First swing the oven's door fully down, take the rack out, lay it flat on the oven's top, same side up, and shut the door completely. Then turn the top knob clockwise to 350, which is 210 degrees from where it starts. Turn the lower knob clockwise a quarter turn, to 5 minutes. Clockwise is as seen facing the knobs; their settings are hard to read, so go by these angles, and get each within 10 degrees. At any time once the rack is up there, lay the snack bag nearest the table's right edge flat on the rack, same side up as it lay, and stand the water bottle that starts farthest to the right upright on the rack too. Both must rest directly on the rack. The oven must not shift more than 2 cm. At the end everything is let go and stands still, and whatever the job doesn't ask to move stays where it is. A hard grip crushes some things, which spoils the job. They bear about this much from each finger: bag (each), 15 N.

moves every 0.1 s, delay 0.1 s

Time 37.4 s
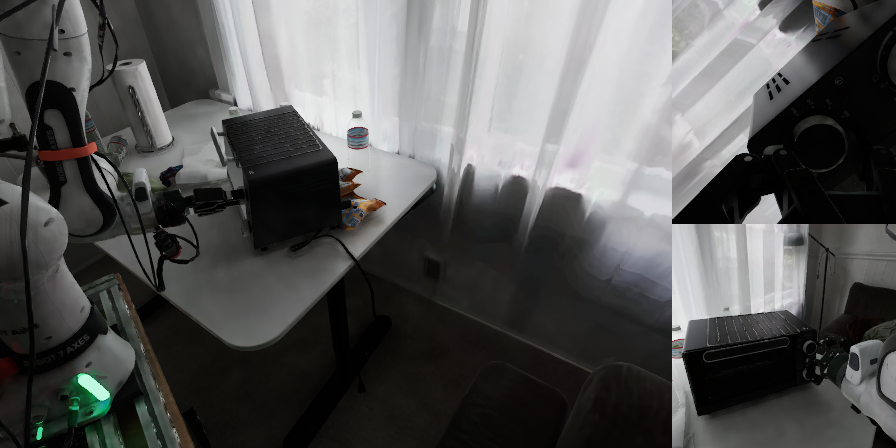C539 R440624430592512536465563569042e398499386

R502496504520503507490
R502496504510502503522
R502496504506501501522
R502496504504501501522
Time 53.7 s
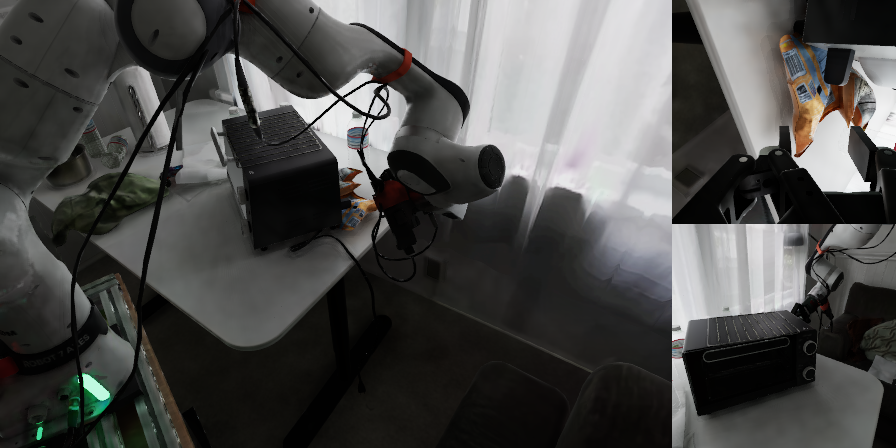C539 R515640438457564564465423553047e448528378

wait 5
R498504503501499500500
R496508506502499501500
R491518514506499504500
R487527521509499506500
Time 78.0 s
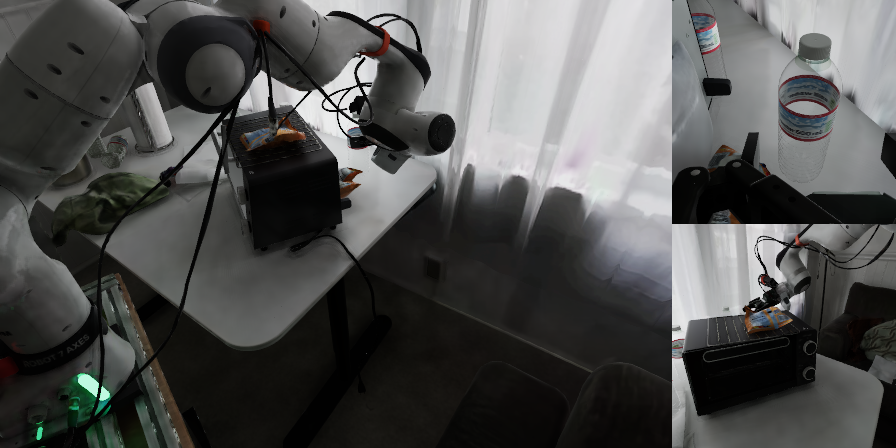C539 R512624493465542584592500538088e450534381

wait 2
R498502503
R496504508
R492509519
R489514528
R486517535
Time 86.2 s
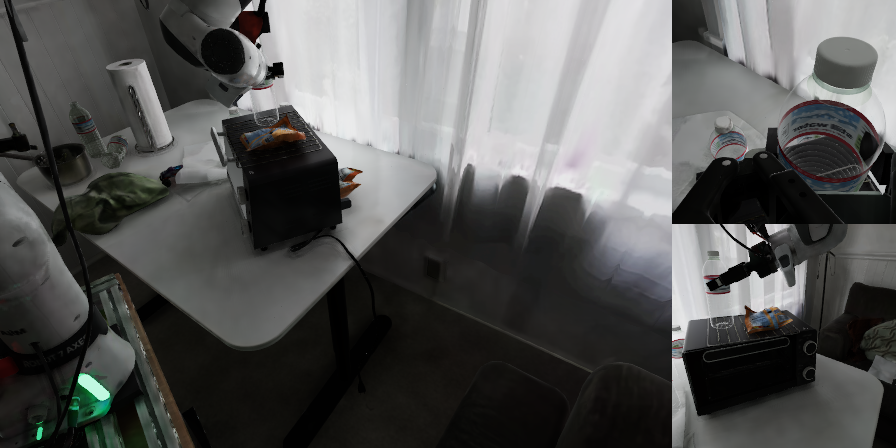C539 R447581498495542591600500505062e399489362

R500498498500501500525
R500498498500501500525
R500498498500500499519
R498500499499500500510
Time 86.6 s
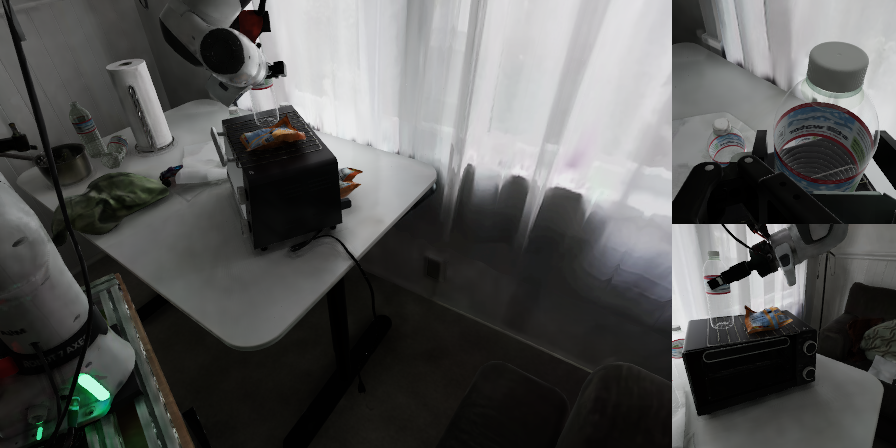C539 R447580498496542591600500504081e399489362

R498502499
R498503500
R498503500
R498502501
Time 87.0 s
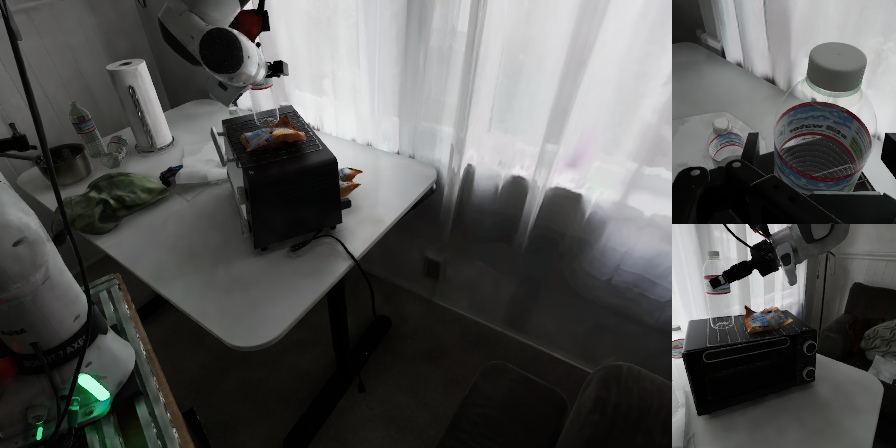C539 R447580497496542591600500504088e399488362

R498501501
R499501501
R499501501
R499501501
R499498495
R499495488
R500488475
R501482463
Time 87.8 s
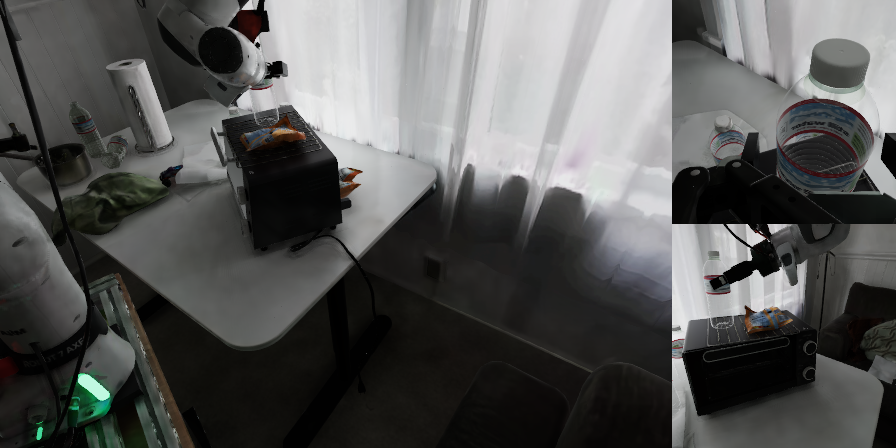C539 R446580496496543590600500505088e397488360

R502478457
R502477456
R499478459
R498482464
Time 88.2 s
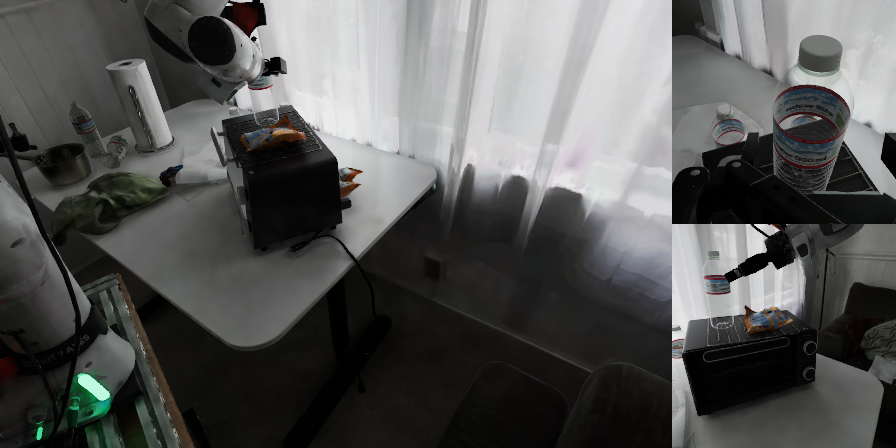C539 R448575485498544590600499503088e391486352

R497485470502498501500
R497488476502498501500
R498490480502498501500
R498492486502499502500
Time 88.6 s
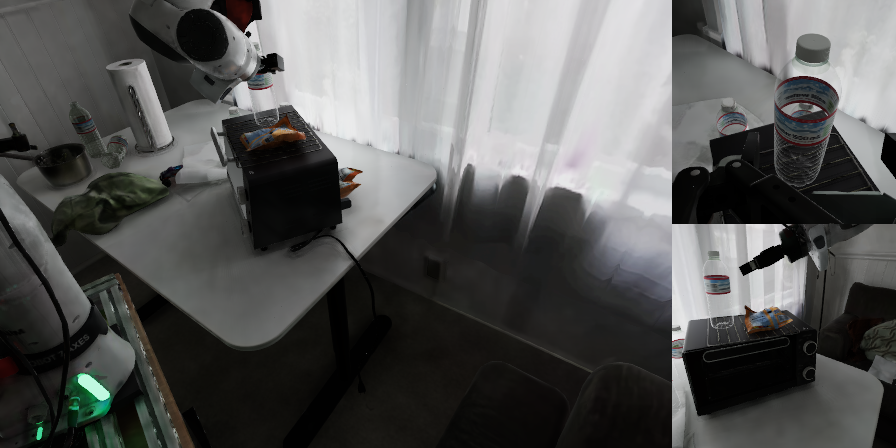C539 R448572478498544590600499503088e386485346

R499493488502499502500
R499493489502499502500
R500493489502498501500
R500492489502498501500
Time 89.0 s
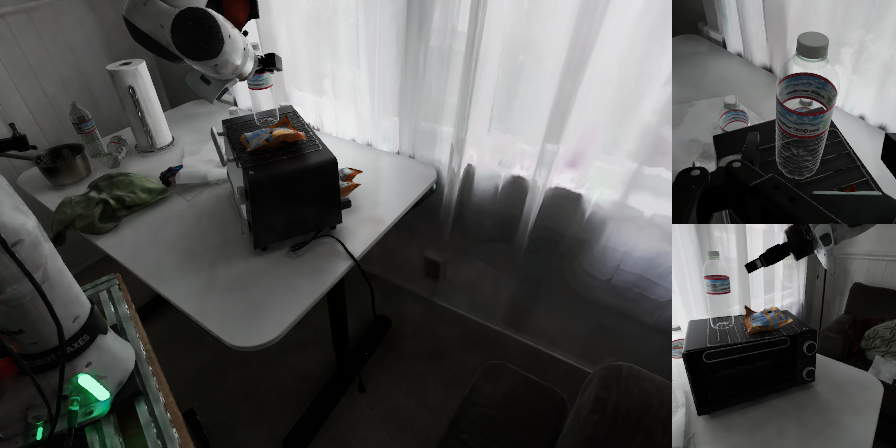C539 R448571475498544590600499503088e384485343

R500492489502498501500
R500493491502499502500
R499494494502499502500
R499495496502498502500
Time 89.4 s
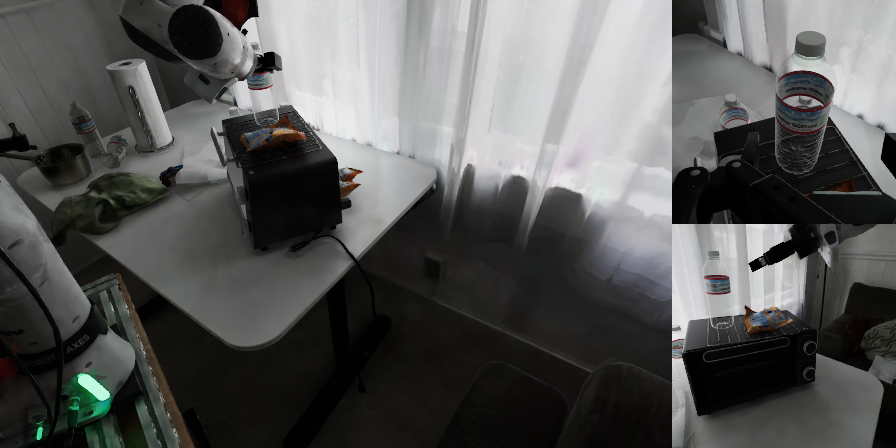C539 R448570474498544590600499503088e383485342

R499496497502498502500
R500496497502498501500
R501496497502499501500
R501497497
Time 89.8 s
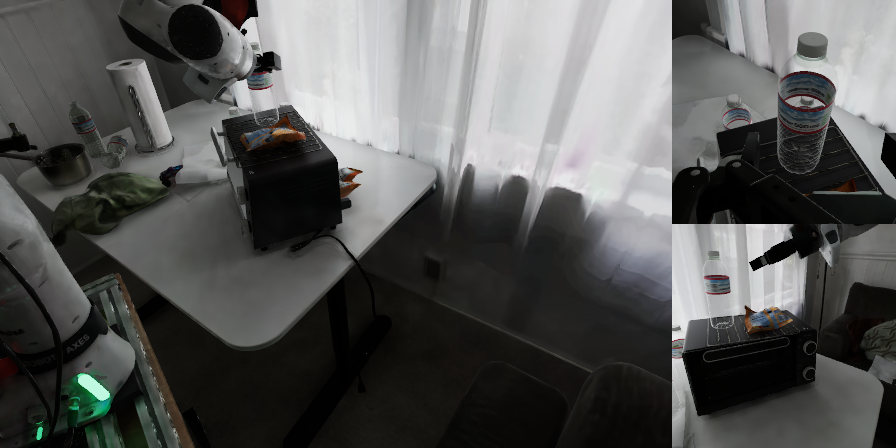C539 R448570473497543590600499504088e382485341

R500498498
hold
hold
hold
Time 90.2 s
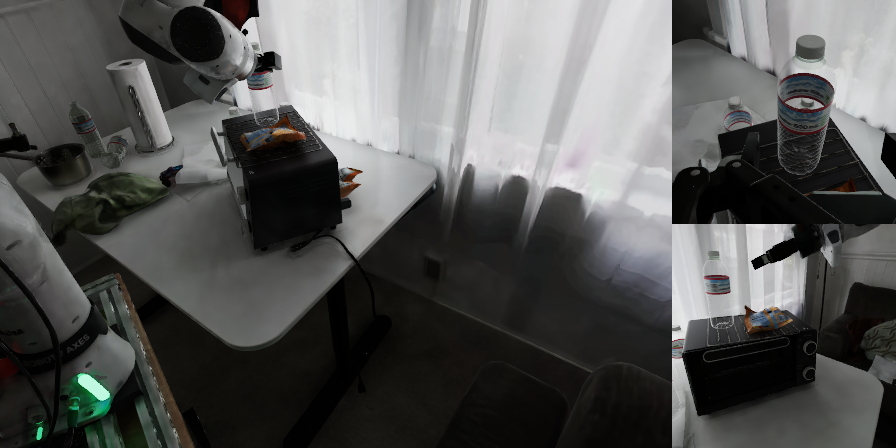C539 R448569472496542591600500504088e382485341

hold
hold
hold
hold
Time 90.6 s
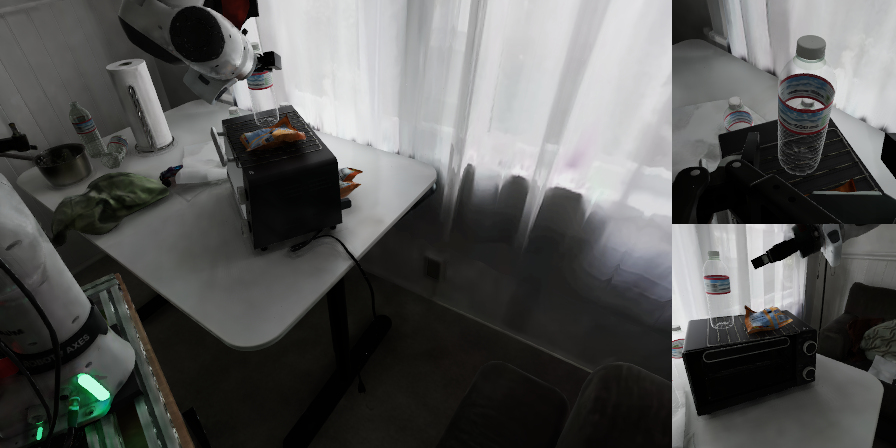C539 R448569472496542591600500504088e382485340

hold
hold
hold
hold
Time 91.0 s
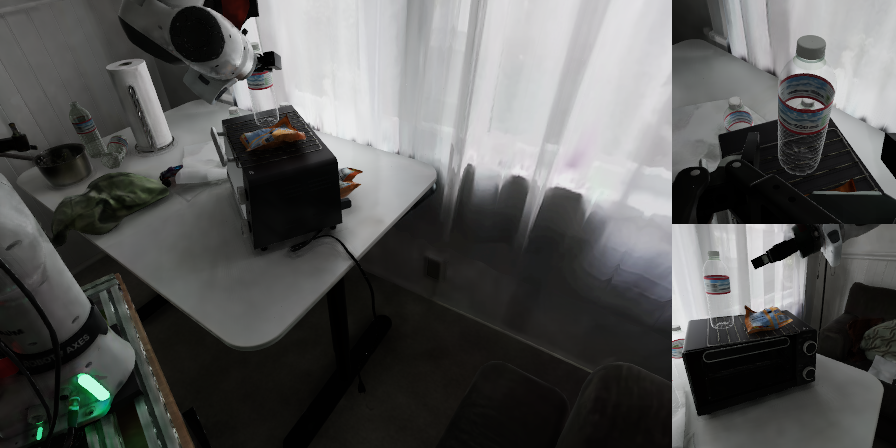C539 R448569472496542591600500504088e382485340

hold
hold
hold
hold
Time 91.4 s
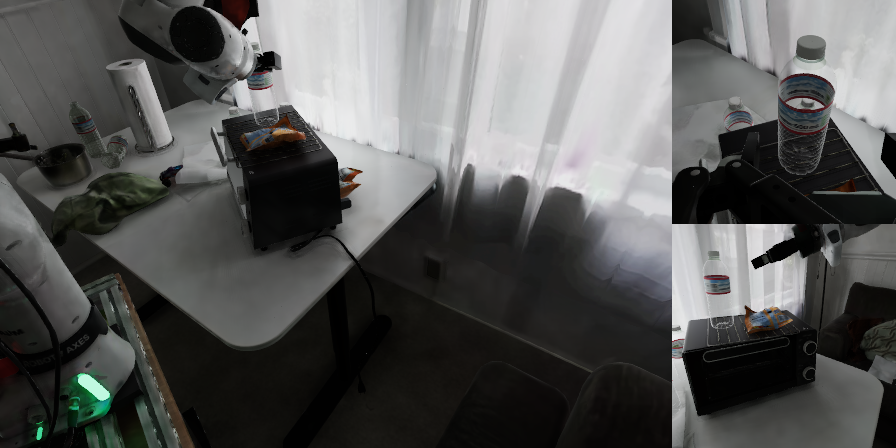C539 R448569472496542591600500504088e382485340

done
